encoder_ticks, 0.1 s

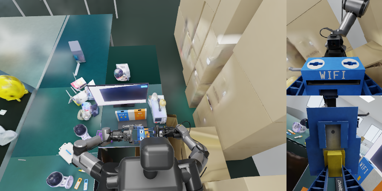R joints -33 -41 44 -63 27 -70 -60, 355 -13 207, 1 100 1, 86 -1 50, 23. L joints -53 65 -84 -92 -165 55 -99, 315 28 273, 0 -100 0, -87 0 -49, 84. Camera -94 36 1450, 55 -3 -83, -5 -100 0
1670,1585,2552,1334,2358,1257,1371,23,1442,2786,1094,998,173,2671,920,84

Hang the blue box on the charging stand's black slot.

1672,1583,2553,1329,2358,1259,1373,6,1442,2786,1094,998,173,2671,920,66
